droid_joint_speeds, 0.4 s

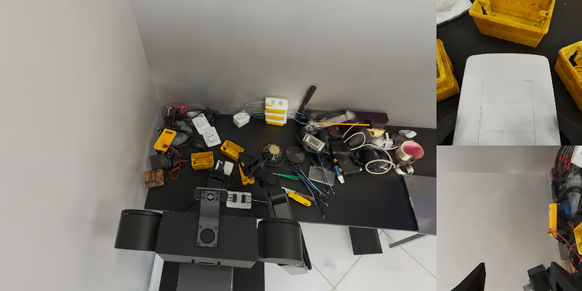R joints -3 20 11 -117 -111 -21 30, 403 -96 226, 65 76 4, 5 0 -100, 54. L joints 11 -3 -50 101 -1 38 -61, 399 -20 68, 73 -17 -66, -22 -98 1, 80. Camera -173 -35 1221, 53 3 -85, 7 -100 1

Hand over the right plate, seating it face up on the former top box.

[0.00, 0.00, 0.00, 0.00, 0.00, 0.00, 0.00, 0.45, -0.02, 0.00, 0.00, -0.06, 0.04, 0.00, 0.09, 0.35]
